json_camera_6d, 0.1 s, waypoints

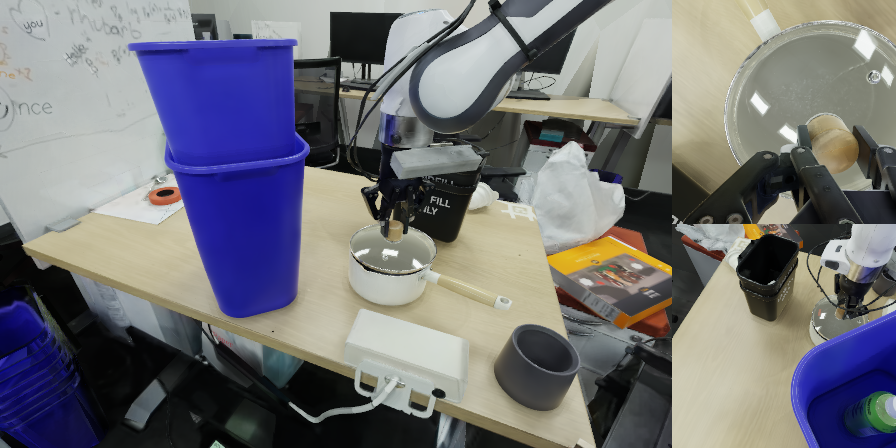R 111 9 619, -1 86 50, -96 14 -26, 37. Camera 465, 2 -85 -53
{"arm": {"position": [0.111, 0.009, 0.619], "rotation": [0.294, 0.484, -0.824, -0.956, 0.142, -0.258], "gripper": 0.037}}

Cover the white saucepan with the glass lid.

{"arm": {"position": [0.110, 0.016, 0.627], "rotation": [0.294, 0.509, -0.809, -0.956, 0.136, -0.262], "gripper": 0.001}}
